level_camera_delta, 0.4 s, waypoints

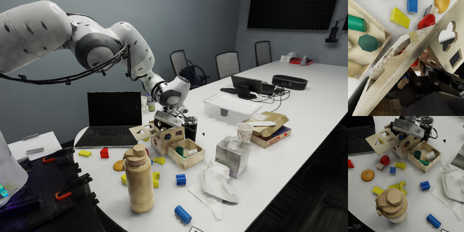R -73 568 904, -34 94 8, -91 -35 24, 38. Camera 630, 0 44 90, 100 1 0

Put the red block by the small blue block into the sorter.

R492392500501500501499
